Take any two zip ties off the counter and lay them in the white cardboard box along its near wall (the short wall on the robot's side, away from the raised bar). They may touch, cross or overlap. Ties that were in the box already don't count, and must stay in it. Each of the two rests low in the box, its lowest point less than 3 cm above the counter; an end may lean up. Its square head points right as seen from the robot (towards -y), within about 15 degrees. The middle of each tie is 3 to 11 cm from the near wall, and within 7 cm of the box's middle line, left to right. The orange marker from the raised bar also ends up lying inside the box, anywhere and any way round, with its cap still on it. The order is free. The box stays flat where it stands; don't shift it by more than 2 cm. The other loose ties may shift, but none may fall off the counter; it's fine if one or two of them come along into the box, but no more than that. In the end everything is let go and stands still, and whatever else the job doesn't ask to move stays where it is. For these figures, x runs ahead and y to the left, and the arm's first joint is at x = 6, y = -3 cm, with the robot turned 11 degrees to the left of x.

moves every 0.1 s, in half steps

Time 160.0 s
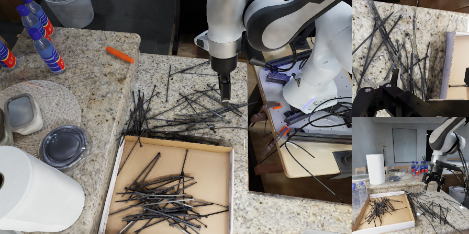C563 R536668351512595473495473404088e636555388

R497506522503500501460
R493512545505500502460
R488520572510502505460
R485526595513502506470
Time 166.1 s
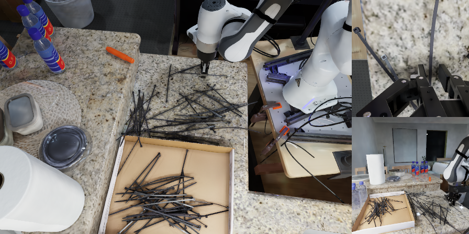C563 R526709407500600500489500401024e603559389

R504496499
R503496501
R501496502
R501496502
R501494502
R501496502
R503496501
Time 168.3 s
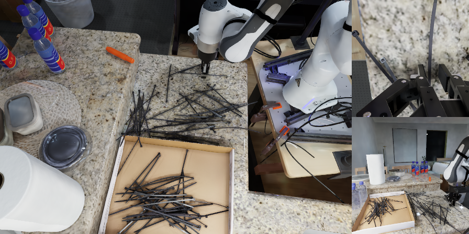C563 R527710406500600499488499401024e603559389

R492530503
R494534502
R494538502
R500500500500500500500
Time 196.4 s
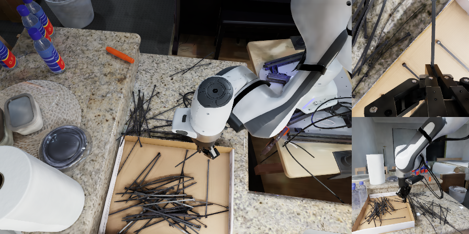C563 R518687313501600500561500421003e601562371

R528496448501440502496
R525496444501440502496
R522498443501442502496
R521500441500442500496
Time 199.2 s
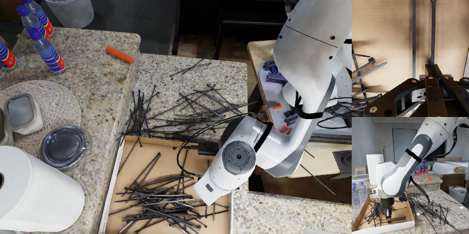C563 R529708286500600501600500490003e587572361

hold
hold
hold
hold
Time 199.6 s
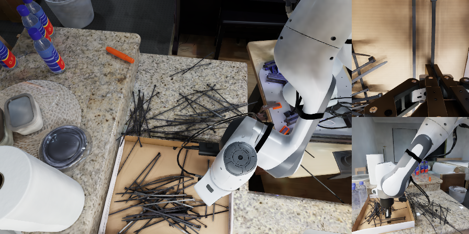C563 R529708286500600501599500489003e587572360

hold
R501498502500500500516
R501498502500500500516
R501498502500500500515
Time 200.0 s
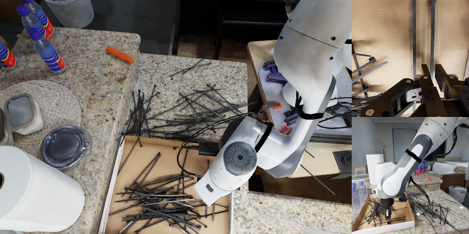C563 R529708286500600501599500489017e587572361

R501498502500500500505
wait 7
R501476502
R501452502
R499410504
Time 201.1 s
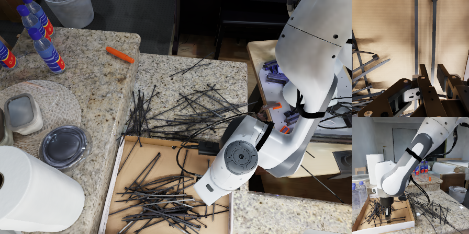C563 R528705286498600500599502489020e589571361

R503378509
R496364531502506495536
R485364554502510495536
R473398573502520493533
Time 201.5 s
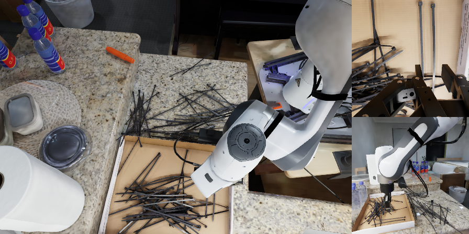C563 R524687289496600500598504483037e597565365

R468432584500528494523
R473462578499528492514
R473480580499532492500
R473488580501534491500
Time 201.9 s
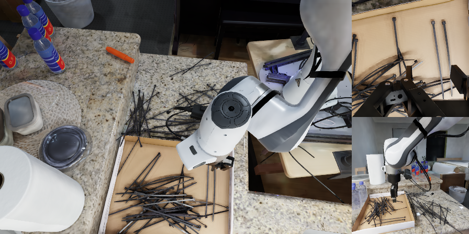C563 R516680300496600500595503468056e601562370

R476488575501534491500
R476486575500536494500
R474482575500538494500
R477482572500536494500
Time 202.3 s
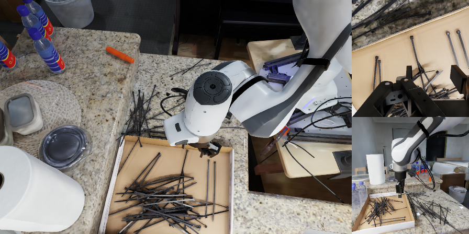C563 R509678311496600501588503452056e601561372

R474480575499538492500
R471480574497540492500
R473480567497536492500
R469480568497538492500
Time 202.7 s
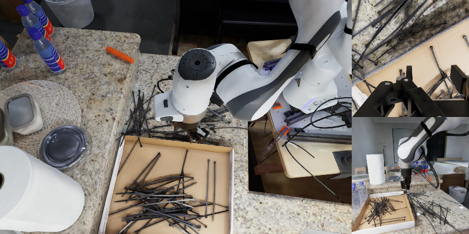C563 R503676323496600501577503436056e601561375

R467480569499538492500
R469480562499536492500
R466480565497538492500
R464482566497538492500
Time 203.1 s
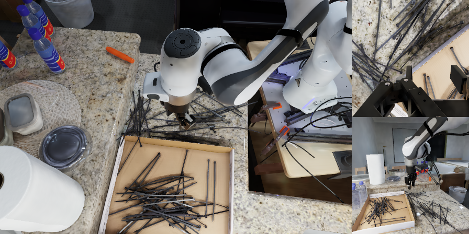C563 R496673334496600502564504423056e600561377

R467486561497536492500
R463486562497538491500
R458488562495538491500
R460492555495536491500
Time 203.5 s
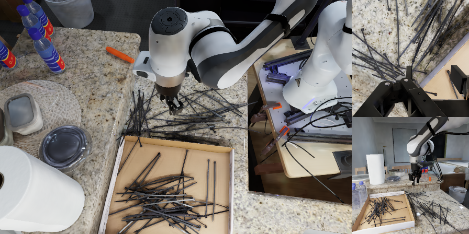C563 R490669346496600502548504412056e599561379

R457494558495536491500
R454496561495538491500
R456496556495536491500
R453496557495538491500
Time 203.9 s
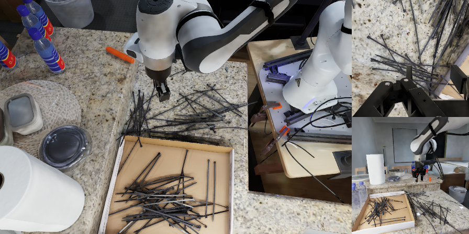C563 R483667357496600502531504405056e596562380

R451494560495538491500
R454496555494536489500
R452496555494536489500
R449496559495538491500
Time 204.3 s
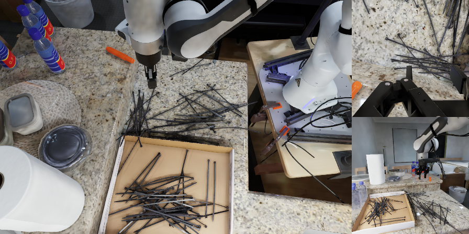C563 R476664368496600503513503401056e592564382

R451498554493536492500
R450498556493538492500
R449496559493538492500
R452498555493536492500
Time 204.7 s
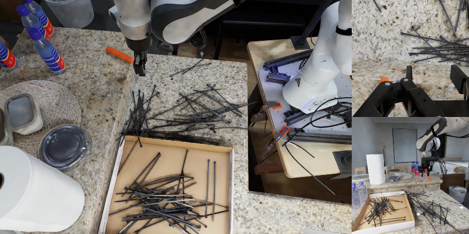C563 R468661379496600503494503400056e588567384

R450498556493536492500
R447498559493538492500
R449500554493536492500
R446500557493536492500
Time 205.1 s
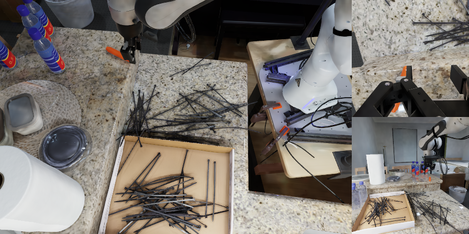C563 R461659390496600503475502403056e582570387

R447500555493536492500
R449500552493534492500
R461506533491524493500
R466508525491520493500
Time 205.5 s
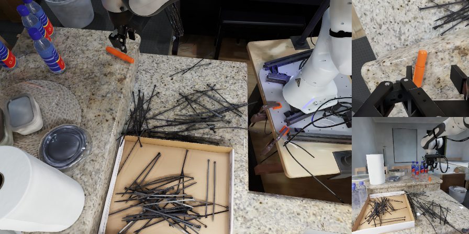C563 R455657399497600504460502408056e576574389

R471510519491518493500
R474508518493518492500
R478508514493516492500
R481510511491514493500
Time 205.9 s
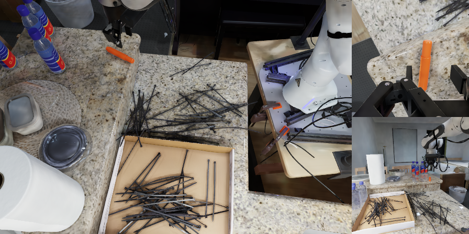C563 R452656403497600504453502412056e573578390

R484512508492512494500
R486512507492510494500
R487512507493508492500
R489512504493508492500
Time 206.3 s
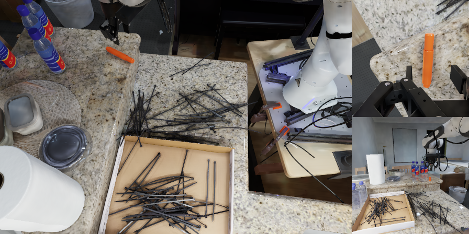C563 R450655406497600504449502414056e571580391

R490512501491508493500
R493514498492504494500
R498516494492502494500
R501516491491502493500
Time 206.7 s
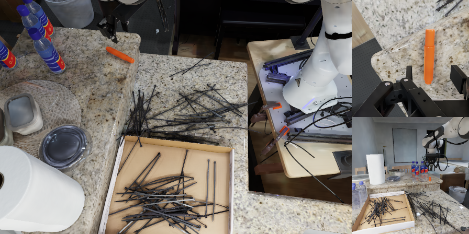C563 R448655407497600504447501415056e569581391

R502516489491502493500
R502516489491500493500
R500514494494500496500
R499510496
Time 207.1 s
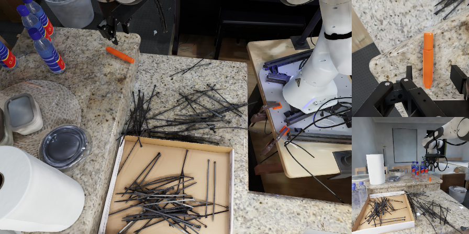C563 R448657406499600501446500416056e568583392

R499506498
R501500497
R501496497
R503496497
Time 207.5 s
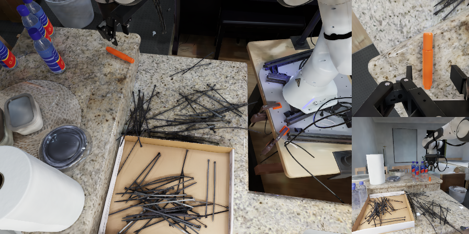C563 R448657406500600500445500416056e567584392

R503498497
hold
hold
R505500502
R503500503
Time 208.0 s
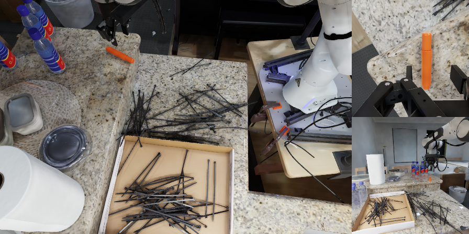C563 R448657406500600500446500416056e567584392

R504500501
R504500501
hold
hold
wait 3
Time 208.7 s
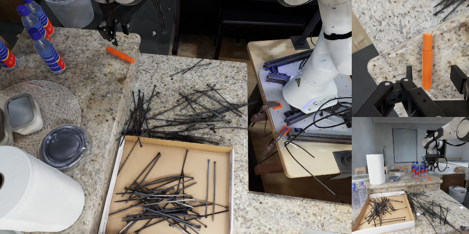C563 R448657406500600500446500416056e567584392

hold
hold
hold
hold
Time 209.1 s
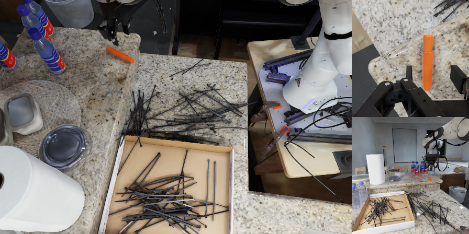C563 R449657406500600500446500416056e568583392

hold
R496502501
R496500501
R482524504
R469546507
R457572511500498500500
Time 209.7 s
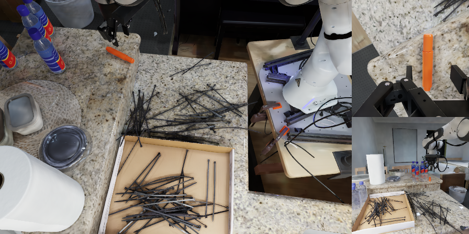C563 R449658406500600500446500416056e568583392

R445592513500496500500
R443588514
R449584512
R457578509
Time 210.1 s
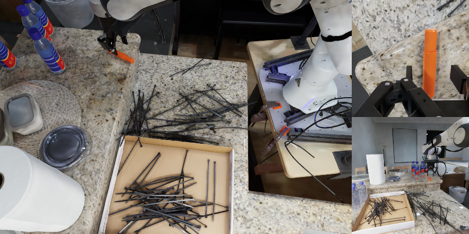C563 R445670407501600500447500415056e563590393

R466566506
R472556506
R476536504501500502460
R480520503501500502460
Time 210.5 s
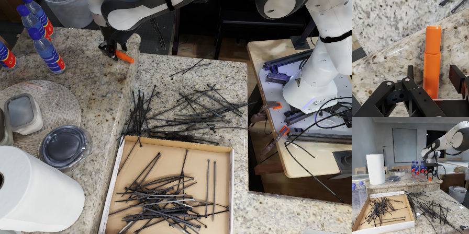C563 R443679407501600500448500415053e560594393

R482510504501500502460
R484506504501500502460
R484506504501500502468
R484506504501500502478
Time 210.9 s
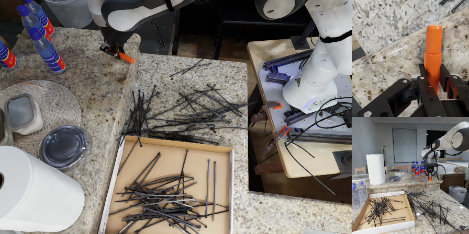C563 R442679407501600500448500415022e560594393

R484506504500500500478
R486506503500500500478
R492506503
R498506501
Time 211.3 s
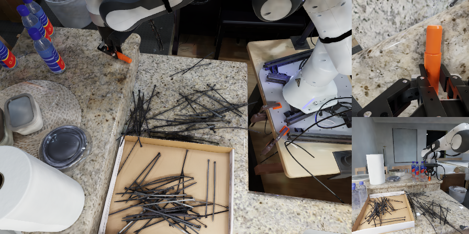C563 R440680408499600500447499415022e559596393

R504506501
R508506499
R513484495
R516464492
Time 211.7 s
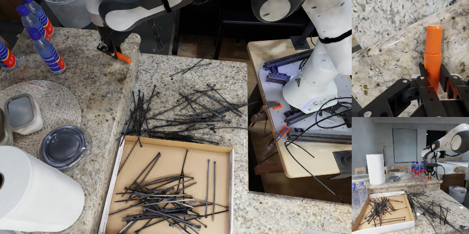C563 R440679408499600500448499415022e559596393

R519430487
R520398484
R519408487
R520428491
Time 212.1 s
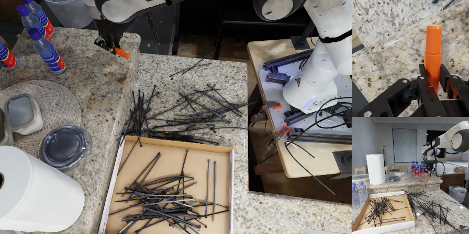C563 R440672406500600499448499415022e559595393

R520458495
R518478496
R516486496
R516486496
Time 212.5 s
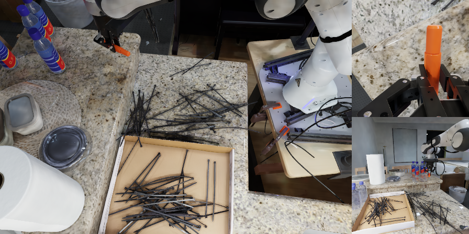C563 R441668406500600499448499415022e560594393

R514484497
R513486495
R511490496
R509494497
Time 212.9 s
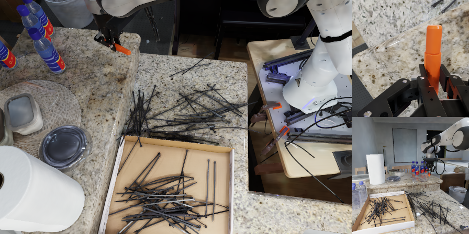C563 R442666406500600500448500414022e561592393

R506500500
R503502501
R499504503
R497504503
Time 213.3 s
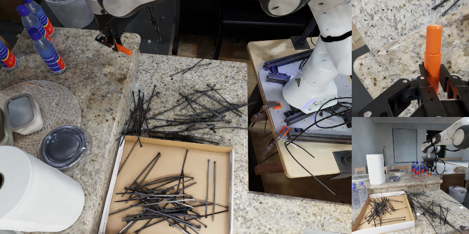C563 R443666405501600500448500415022e562591393

R495502504
R495500504
R494500502
R494500500
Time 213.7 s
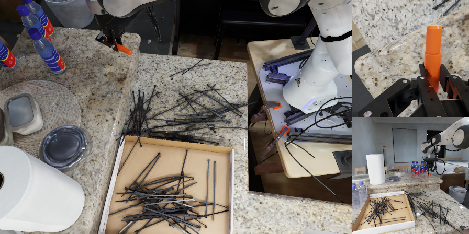C563 R443666406501600500447501415022e562591393

R494500500
R494500500
R494500500
R494500500
R496500499
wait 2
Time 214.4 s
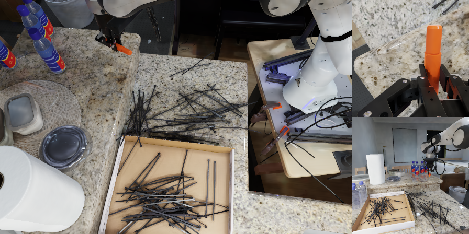C563 R443666406500600500448500415022e562591392

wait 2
R509504478500492500490
R519510457500484500490
R533514433500476500490
R547514417500468500490
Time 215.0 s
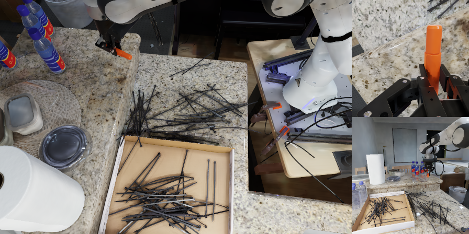C563 R443668400499600500452500412022e563590390

R557512416499466498490
R563510416499464498490
R566510417499462498490
R567510419499462498490
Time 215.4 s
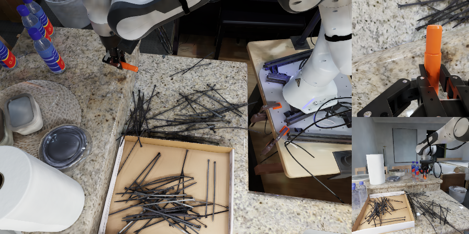C563 R449671386500600500465500406022e567584386

R566512417500462500490
R566512417500462500490
R566512417500460500490
R564512418502460499490
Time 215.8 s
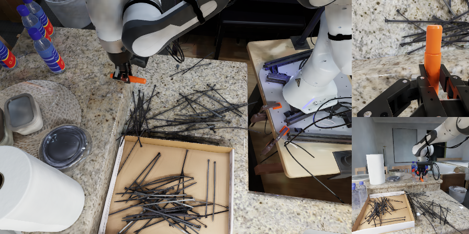C563 R456673373500600500481500402022e572578383

R563510420502462499490
R560510419500462500490
R558510420500462500490
R556510420500462500490
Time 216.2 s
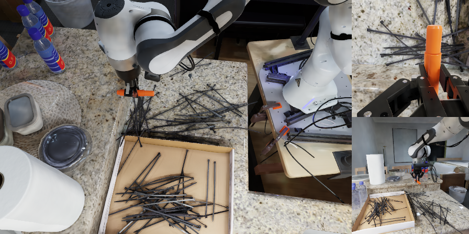C563 R463676359501600500497500400022e576575380

R555510423501462502490
R555510421501462502490
R555510421501460502490
R555510421501460502490
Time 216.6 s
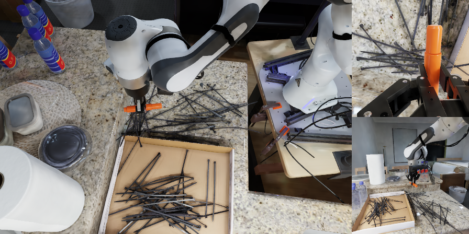C563 R470678346500600500514500401022e579573377

R553508422500462500490
R551508422500462500490
R549508423501462502490
R548508421501462502490
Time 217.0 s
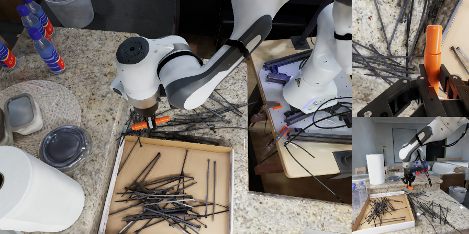C563 R477681333501600500530500405022e581572374

R548510421501462502490
R548508421501462502490
R546516422501462502490
R543522425501462502490
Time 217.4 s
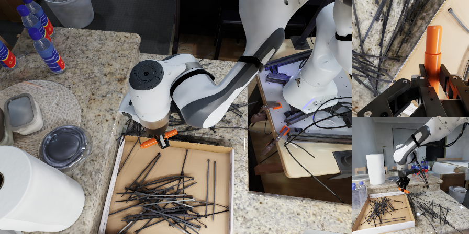C563 R484683320500600501545500411022e582572371

R542528428500462500490
R532548440500470500490
R523568451498478501490
R514580461498484501490
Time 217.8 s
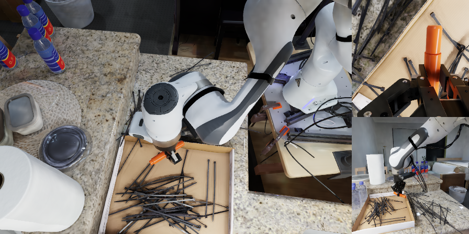C563 R489688311500600501555501416022e582573369

R506568475498488501490
R498560484498492501490
R495550491
R492544494e482520485
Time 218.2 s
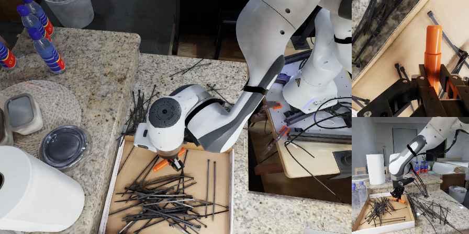C563 R491699308500600500558500418022e578576367

R492540496e485518486
R494534496
R496528495
R496524495
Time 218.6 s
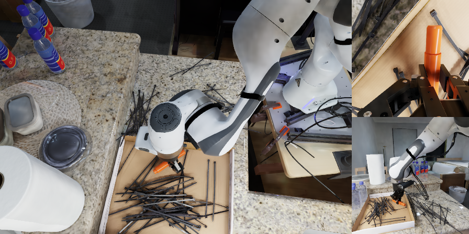C563 R491703308500600501558501419022e576578365

R494524496
R495524498
R495524498
R495518498
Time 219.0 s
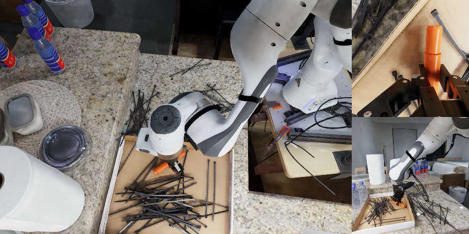C563 R491706308500600500558500419022e575579365

R495512498
R495506498
R495504498
R495504498
